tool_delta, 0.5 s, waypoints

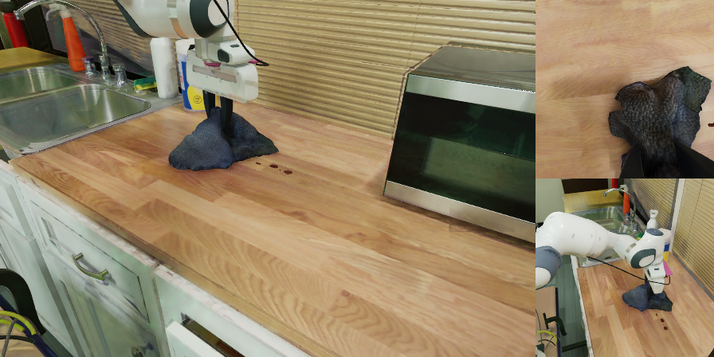R -113 325 787, 0 100 0, 75 1 -66, 30. Camera 387, 0 51 86, 100 -1 0

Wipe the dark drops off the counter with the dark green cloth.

R502584501500500499470
